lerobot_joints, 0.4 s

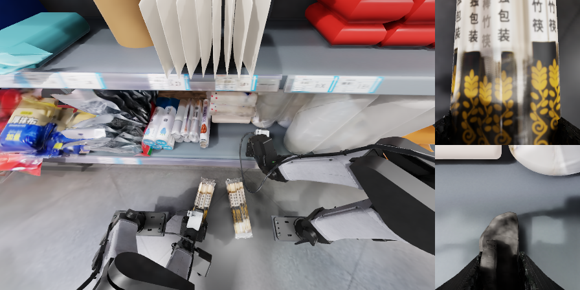R joints 33 98 31 26 26 24, 357 -166 206, 80 0 -60, -2 -100 -3, 28. L joints -112 129 31 1 -35 -103, 18 103 40, 56 -12 -82, -21 -98 0, 68. Camera 36 5 740, 50 2 -87, 3 -100 0
{"right_j1.pos": 33.3, "right_j2.pos": 98.4, "right_j3.pos": 31.0, "right_j4.pos": 26.0, "right_j5.pos": 25.6, "right_j6.pos": 23.5, "right_grip.pos": 30, "left_j1.pos": -112.4, "left_j2.pos": 129.4, "left_j3.pos": 31.2, "left_j4.pos": 1.0, "left_j5.pos": -35.2, "left_j6.pos": -103.0, "left_grip.pos": 72}

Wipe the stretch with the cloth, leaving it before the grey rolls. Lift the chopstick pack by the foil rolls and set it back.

{"right_j1.pos": 23.2, "right_j2.pos": 94.6, "right_j3.pos": 26.1, "right_j4.pos": 21.7, "right_j5.pos": 27.2, "right_j6.pos": 26.6, "right_grip.pos": 0, "left_j1.pos": -112.4, "left_j2.pos": 129.4, "left_j3.pos": 31.2, "left_j4.pos": 1.0, "left_j5.pos": -35.2, "left_j6.pos": -102.9, "left_grip.pos": 29}
